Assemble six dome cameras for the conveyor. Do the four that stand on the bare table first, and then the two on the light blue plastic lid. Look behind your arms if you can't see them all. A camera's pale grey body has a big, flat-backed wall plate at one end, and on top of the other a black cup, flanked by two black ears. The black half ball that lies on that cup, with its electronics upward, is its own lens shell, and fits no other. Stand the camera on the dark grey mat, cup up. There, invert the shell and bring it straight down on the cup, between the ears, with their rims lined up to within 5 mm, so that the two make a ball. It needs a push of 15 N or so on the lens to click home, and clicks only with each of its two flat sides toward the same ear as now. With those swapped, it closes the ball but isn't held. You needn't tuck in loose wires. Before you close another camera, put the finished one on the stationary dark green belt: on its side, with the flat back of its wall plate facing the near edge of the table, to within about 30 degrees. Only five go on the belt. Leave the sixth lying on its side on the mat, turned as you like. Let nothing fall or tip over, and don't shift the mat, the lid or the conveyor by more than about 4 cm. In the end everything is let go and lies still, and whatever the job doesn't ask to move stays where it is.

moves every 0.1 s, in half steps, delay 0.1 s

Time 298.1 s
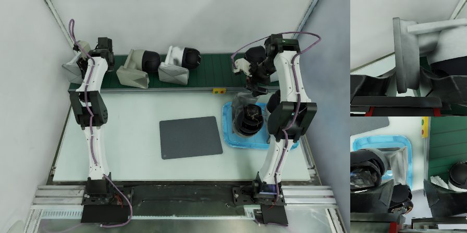C559 R584689397468593516511487599076 L390700429414546524535517592042

L495470538538492493490
L495466536537494494490
L496462534537494494490
L497462532535494494490
L497462532535494494490
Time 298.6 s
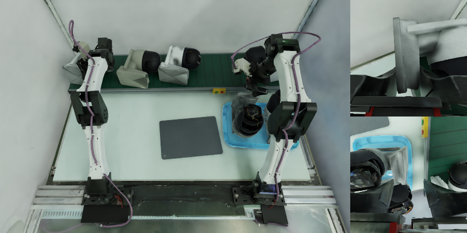C559 R584689397468593516511487599076 L390701430415547523534515593042

L497462532535496496490
L496468528528496498490
L498474522521498500490
L500478515515500500490
L501480511510500501490
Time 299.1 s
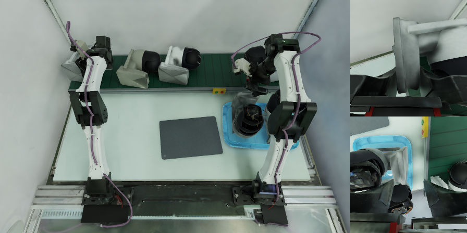C559 R584689397468593516511487599076 L389699433415546526531504595042

L502482507508500500490
L501486502
L501486498
L501488498
L501488498
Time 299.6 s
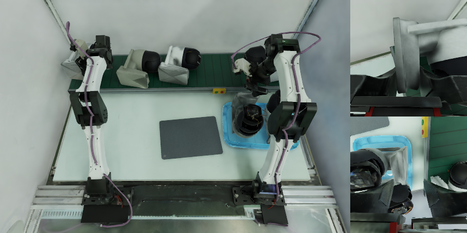C559 R584689397468593516511487599076 L389698434415545527531501595042

L501488498
L501488498
L501488498
L501488498
L501490498
L501490498
L501494498
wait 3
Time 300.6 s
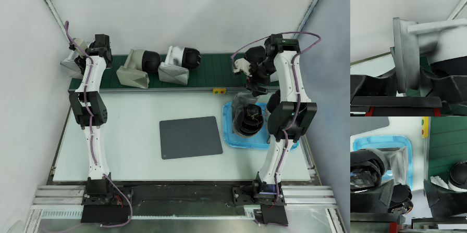C559 R584689397468593516511487599076 L389697434415544528531500595042

L501504498
R500514485496496499492 L498522499494502500490
R503526470490494499492 L496538499492502500490
R499544462485492500484 L496554499490502499490
R497544461487490500489 L496568499490502499490
R488546478490490499492 L496574499490502499490
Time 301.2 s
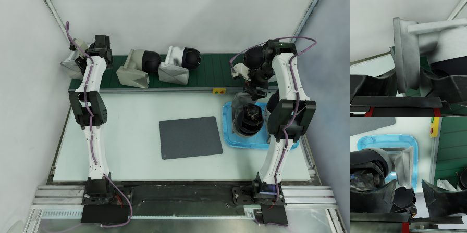C559 R584696393467594507510496599062 L389698434415544528531500595042

R481550492492490500500 L496574501492502498490
R483528501498492499500 L496556501494502498490
R487518502501494498500 L495538503
R488514498 L495528503
R491512495 L496524501
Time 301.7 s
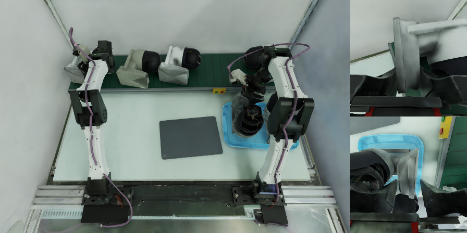C559 R583702392467594503508500600058 L389705434415546527531502595042

R493508496 L496526499
R493506494 L496526499494502500490
R495504494 L497526497494502500490
R497504495 L497522497494502500490
R501500496498498499460 L499520498494502498529
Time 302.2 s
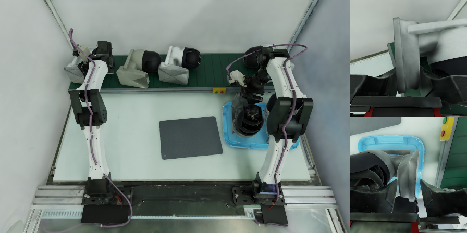C559 R581703392467594502507500600058 L389706435415545528531501595042

R502498499500498500460 L501518496494502500529
R502498499500498500460 L502518494494502498528
R502498501501500498460 L504524487488502498500
R502498501501500498460 L503534482482502499500
R502498501501500498460 L505534485482502499500
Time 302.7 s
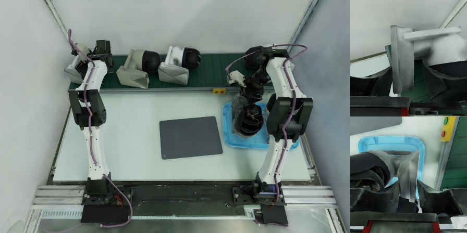C559 R581704392467594502506501600041 L388704436415543530531496595070

L505534485484502499500
R503484489 L524512476486502498500
R502468478 L545490470488502498500
R503456468 L559466463492502500500
R502442457 L572440463
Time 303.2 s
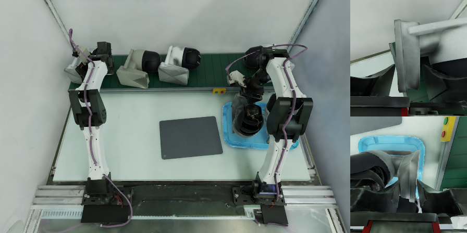C559 R581704392467594502506500600041 L389707432415546526531504595070

R500428446501502498490 L582416464506500500500
R496416436 L579404461510498501500
R478410433501522502490 L568408462517504491517
R464412433501536504490 L556420458520512481517
R451424439501552504490 L549436461523520471513
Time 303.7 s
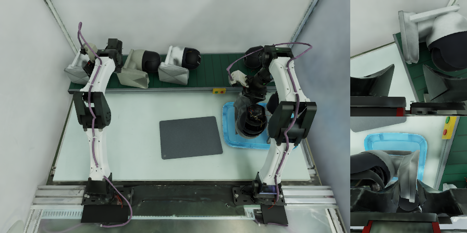C559 R582697387470595503507499600041 L403698426417549528535505594079

R443438447501560504490 L552448474530526463500
R443448460503566505490 L564458488533532460500
R446454471505570506490 L575466493531536459500
R452456477505568506490 L586468492528536462500
R455456482507566506490 L597462489527534464500
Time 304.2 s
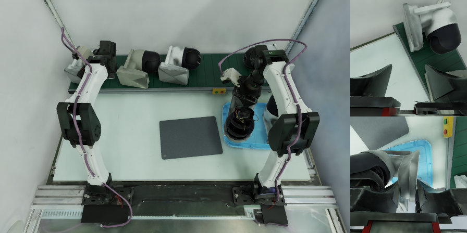C559 R572690379474596510533499594041 L410689415432559543545487588086

R459456484508560507490 L602460487526532468500
R456456480508558507490 L605458484524532468500
R452454479510560507490 L602458479525530466500
R457456483510552507490 L586464486522524467500
R450456479510556509490 L587462482523526465500
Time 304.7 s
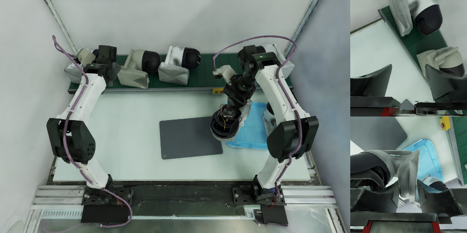C559 R564687377480597517558497581041 L424683408451563560555470578086

R446454478510558509490 L591460481524528463500
R455458482512552510490 L581472489520526468500
R444454479513554512490 L563476500516518475500
R437450475513560512490 L543482515513512483500
R423448471513566512490 L532494520510508488500
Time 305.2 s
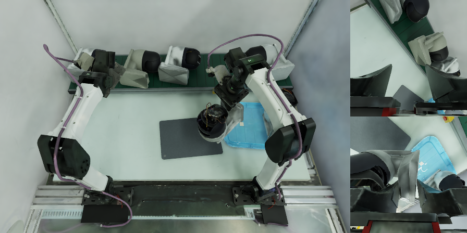C559 R556686372488597521576496565041 L434678402467564569558456568086

R412446467514570515490 L528496519507506490500
R410450467514572517490 L526496518507506492500
R412456472514576517490 L524494518507504492500
R414474474514576515490 L522496517506504493500
R411490475512574514490 L517498513506502495500
